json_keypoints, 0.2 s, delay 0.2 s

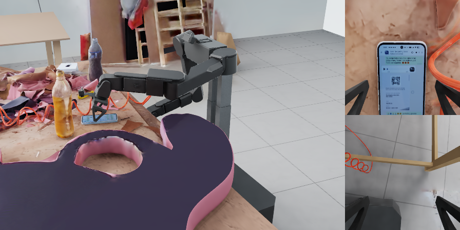R 418 -254 -361, 55 -6 -83, 7 -99 12, 99. L 782 140 32, 33 -11 -94, -30 -95 1, 99. Base. Camera 1291 1912 892, -41 -80 -43, -89 46 0
{"right": {"points": [351.6, -246.5, -261.0, 414.0, -194.5, -367.5, 422.2, -312.6, -353.7]}, "left": {"points": [742.5, 153.2, 144.6, 763.8, 82.9, 32.5, 799.5, 196.7, 31.4]}, "base": [0.0, 0.0, 0.000]}

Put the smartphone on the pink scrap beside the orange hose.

{"right": {"points": [351.5, -246.5, -261.0, 414.0, -194.4, -367.5, 422.2, -312.5, -353.8]}, "left": {"points": [741.6, 151.9, 126.9, 766.2, 96.9, 14.2, 792.8, 180.9, 13.5]}, "base": [-0.1, 0.0, 0.001]}
